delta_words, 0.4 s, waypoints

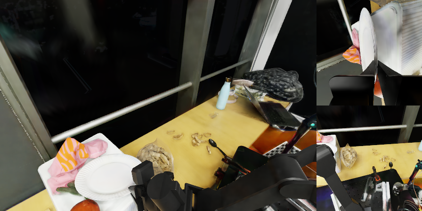R -69 483 254, -73 45 52, 19 86 -48, 1. Camera 698, 1 56 83, 100 -3 0

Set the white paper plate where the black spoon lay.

R right 8 up 43 away 1 tipaway 0 close 1
